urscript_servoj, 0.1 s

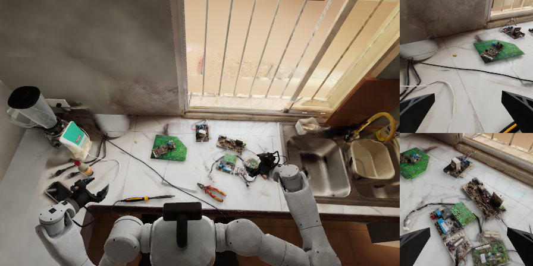R joints 6 25 -8 -122 61 35 36, 365 -338 192, 61 44 -66, 60 -80 2, 89. L joints 130 -64 -166 -128 -16 48 -82, 257 406 215, 75 -33 -57, -40 -92 0, 90. Camera -82 -39 1280, 50 -3 -87, -2 -100 2
servoj([0.1087, 0.4279, -0.1394, -2.1284, 1.0711, 0.6098, 0.6199]) # right
rq_move(1) # right
servoj([2.2666, -1.1137, -2.8996, -2.2425, -0.2857, 0.8431, -1.4363]) # left
rq_move(0) # left

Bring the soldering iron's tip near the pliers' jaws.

servoj([0.0732, 0.1993, -0.1505, -2.0861, 1.1080, 0.6326, 0.5338]) # right
